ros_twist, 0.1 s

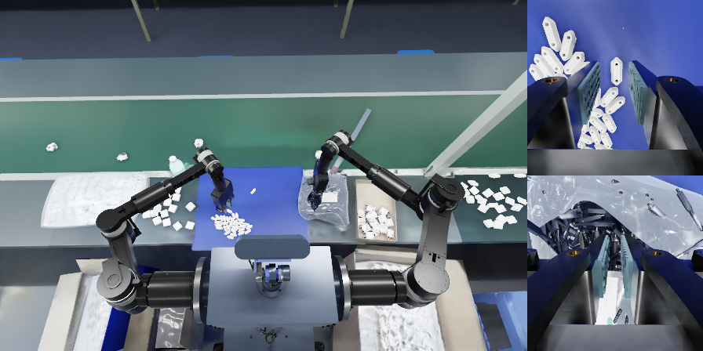R 472 -219 67, 0 0 -100, 100 3 0, 10. L 413 189 40, 0 0 -100, 86 -51 0, 26. Camera -124 12 1325, 48 0 -88, -1 -100 -1

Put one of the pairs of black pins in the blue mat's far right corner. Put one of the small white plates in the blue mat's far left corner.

right_twist: {linear: {x: 0.002, y: 0.000, z: -0.053}, angular: {x: 0.00, y: 0.00, z: 0.00}}
right_gripper: {position: 0.012}
left_twist: {linear: {x: 0.002, y: -0.008, z: -0.036}, angular: {x: 0.00, y: 0.00, z: 0.08}}
left_gripper: {position: 0.026}
